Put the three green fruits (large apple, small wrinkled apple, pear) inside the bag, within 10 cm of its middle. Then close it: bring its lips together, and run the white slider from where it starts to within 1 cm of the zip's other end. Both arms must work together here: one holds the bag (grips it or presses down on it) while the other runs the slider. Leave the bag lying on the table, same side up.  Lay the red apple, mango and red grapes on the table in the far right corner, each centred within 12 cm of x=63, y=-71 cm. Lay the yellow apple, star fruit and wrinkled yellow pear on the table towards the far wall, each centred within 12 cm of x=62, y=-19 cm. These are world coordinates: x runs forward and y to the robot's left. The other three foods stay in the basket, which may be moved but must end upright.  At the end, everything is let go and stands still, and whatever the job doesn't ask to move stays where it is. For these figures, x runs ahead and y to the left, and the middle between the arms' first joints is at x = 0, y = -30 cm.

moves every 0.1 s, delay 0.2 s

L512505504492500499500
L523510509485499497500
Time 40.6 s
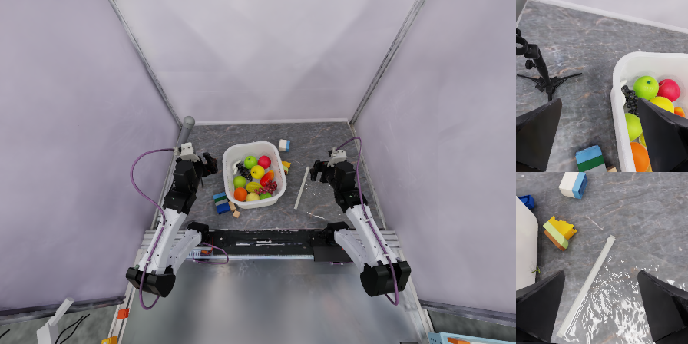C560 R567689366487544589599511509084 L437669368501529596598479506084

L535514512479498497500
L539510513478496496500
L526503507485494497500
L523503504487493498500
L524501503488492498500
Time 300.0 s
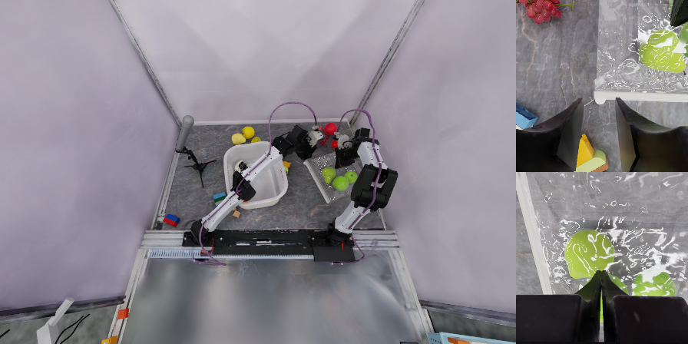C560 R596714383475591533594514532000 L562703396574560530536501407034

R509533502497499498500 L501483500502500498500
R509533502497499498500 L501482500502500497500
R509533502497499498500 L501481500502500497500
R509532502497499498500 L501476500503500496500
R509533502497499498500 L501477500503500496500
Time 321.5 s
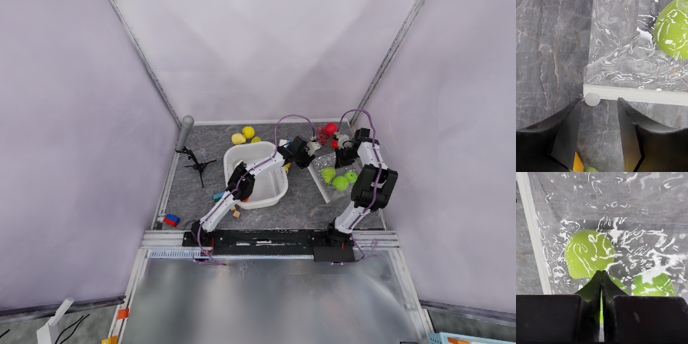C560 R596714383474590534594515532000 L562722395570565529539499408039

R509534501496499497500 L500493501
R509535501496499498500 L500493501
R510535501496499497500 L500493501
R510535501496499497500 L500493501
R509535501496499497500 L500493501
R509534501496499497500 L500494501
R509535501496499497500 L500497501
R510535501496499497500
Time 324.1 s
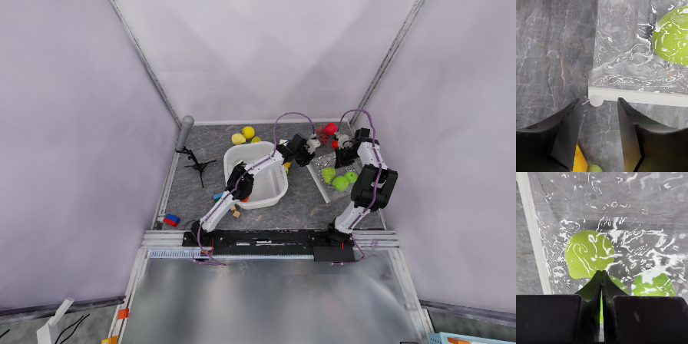C560 R596714383474590534594515532000 L563718397571563531540500408039

R509535501496499497500 L498528502498498502500
R510534501496499497500 L498525502498498502500
R509534501496499497500 L498524502498498502500
R509535501496499497500 L498523502498498502500
R510535501496499497500 L498522502498498502500
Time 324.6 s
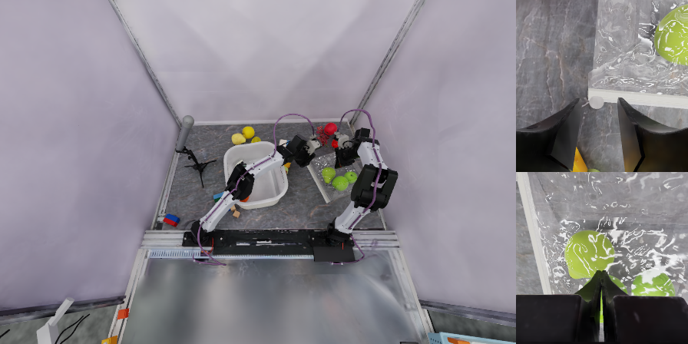C560 R596714383474590534594515532000 L563720397572563531540500408039

R510535501496499497500 L498522501498498502500
R509534501496499497500 L498519501498498502500
R509535501496499497500 L498512501
R510535501496499497500 L499507501
R510535501496499497500 L499507501
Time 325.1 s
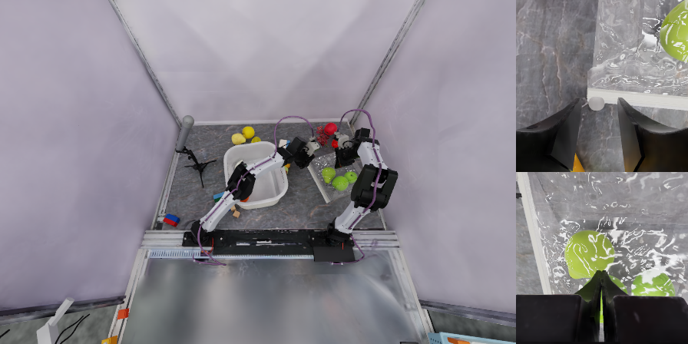C560 R596714383474590534594515532000 L563724397571563531540500408039

R509535501496499497500 L499506501
R510535501496499497500 L499506500
R510535501496499497500 L499506500
R509535501496499497500 L499506501500500501461
R509535501496499497500 L498506502500500501461
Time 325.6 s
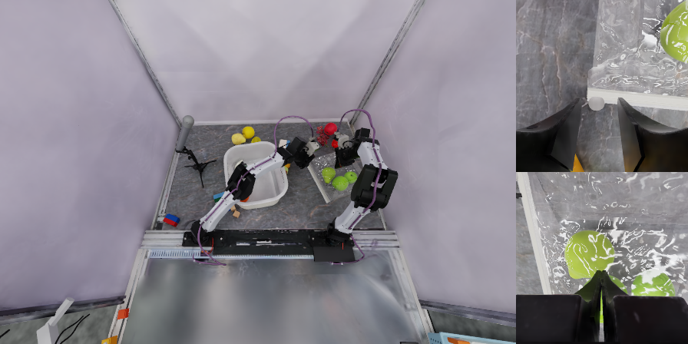C560 R596714383474590534594515532000 L563724397571563531541499409039

R510535501496499497500 L498506503500500502474
R510535501496499497500 L498506501500500502486
R510535501496499497500 L499505500500501502486
R510535501496499497500 L499505498500501502486
R510535501496499497500 L499505498
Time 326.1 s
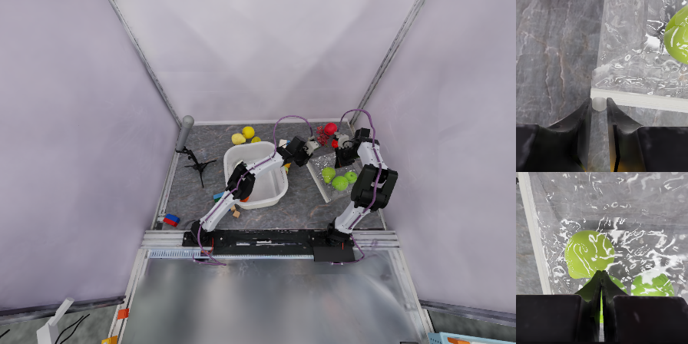C560 R596714383474590534594515532000 L563724398571563532542499409015

R510535501496499497500 L499506497
R510535501496499497500 L499506497
R510535501496499497500 L499506497
R510535501496499497500 L503504485500502502490
R510536501496499497500 L507502473500504502490
R510536501496499497500 L511502459500505501490
R510536501496499497500 L513502449499505502490
R510536500496499497500 L512502449498506503490
R509536500496499497500 L517502438496509504490
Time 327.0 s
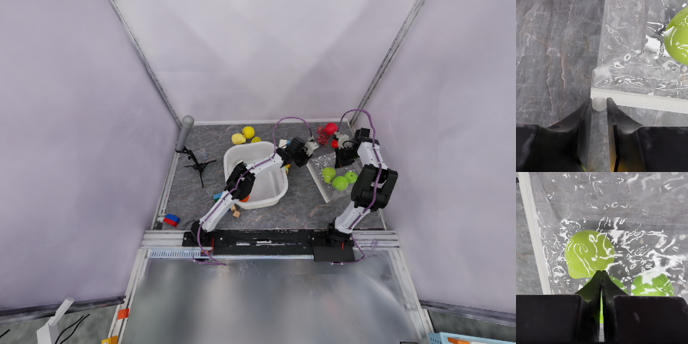C560 R596714383474590535594515532000 L562724398572560535543501410015

R509536499495499498500 L521502426495512504490
R509536499495499498500 L521502427494512504490
R509536498495499498500 L521503430493514504490
R509536498495499498500 L522503432492516504490
R509536498495499498500 L527502419492518504490
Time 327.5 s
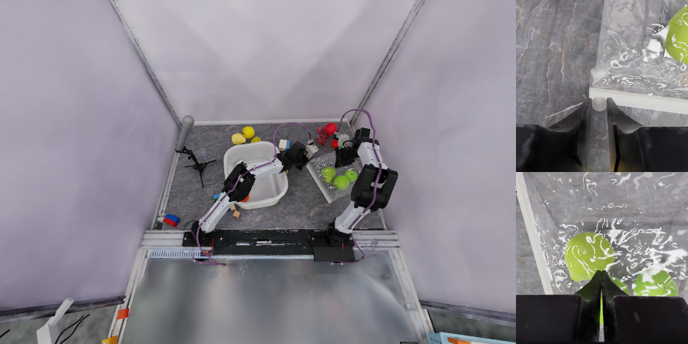C560 R596714384475590536594514532000 L562724396570557543549505413015

R508536498494499498500 L527503419492518504490
R509536498494499498500 L526502421492519504490
R509536497494499498500 L527503423491520503490
R508536497494499498500 L527503424490521503490
R508536497494499498500 L527503424490521503490
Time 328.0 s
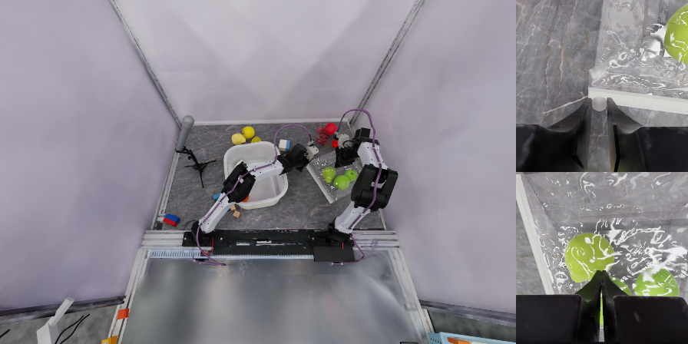C560 R596714384475590536594514532000 L562724394569557545552506415015

R508536497494499498500 L527502424490521503490
R508536497494499498500 L527502425490521503490
R508536497494499498500 L527502425490521503490
R508536497494499498500 L527503425490521504490
R508536497494499498500 L527502425490521503490
R508536497494499498500 L527503425490521503490
R508536497494499498500 L527502425490521503490
R508536497494499498500 L527503425490521503490
R500500500500500500500 L500500500500500500490
hold
R501500500 L501499497
L503499494
L504499494
L504499493
L503499494
L504499493
L503499495
R501505500 L502499495500502500514
R501509500 L502499495500502500512
R501513500 L502500495497505502511
R501516500 L503501491495509504500
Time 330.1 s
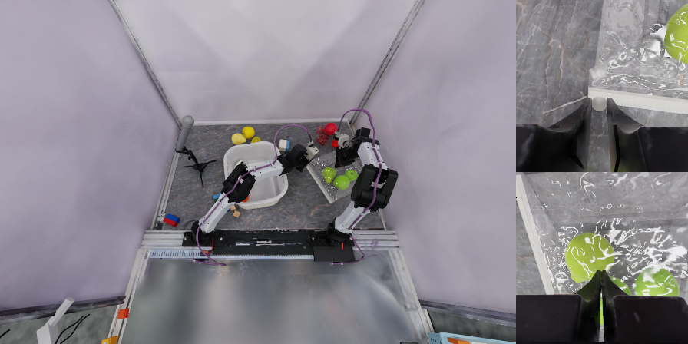C560 R596714384475590536594514532000 L561723395568556547553507415021

R501516500 L503501490494509504500
R500519500 L503501489493512505500
R501522500 L502501489492513505500
R501524500 L501501488492514506500
R501527500 L500502488491515507500
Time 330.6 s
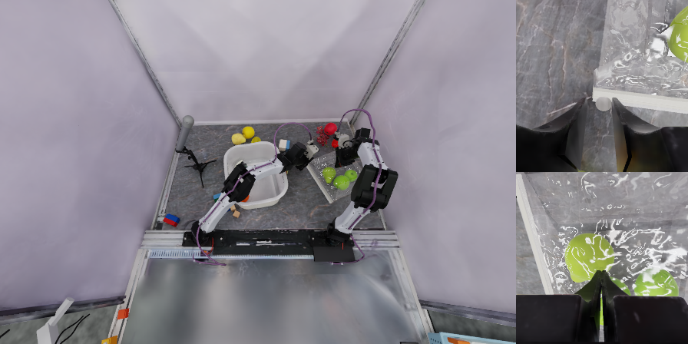C560 R596714384475590537594513532000 L561723396568559543550506413026

R501530500 L499502487490517508500
R501530500 L498502487492514507500
R501529500 L498502486494511505500
R501529500 L497502487496508503500
R501529500497500501500 L497501487496507503500
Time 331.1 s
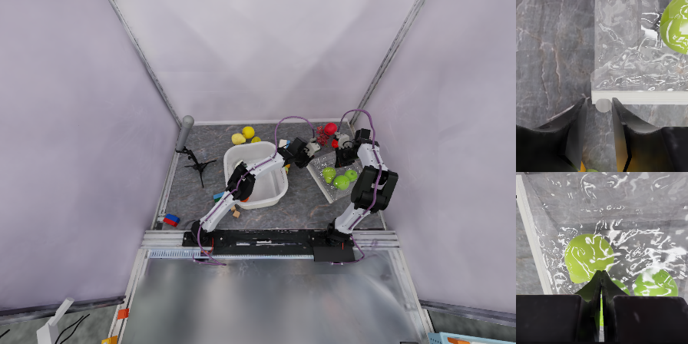C560 R596714384475589538594512532000 L562724396569565531539502408026

R501529500 L497501488496506503500
R501529500 L497501488496505503500
R501529500497500501500 L497501489496504503500
R501530500497500501500 L499496494498503501500
R501529500497500501500 L501495495
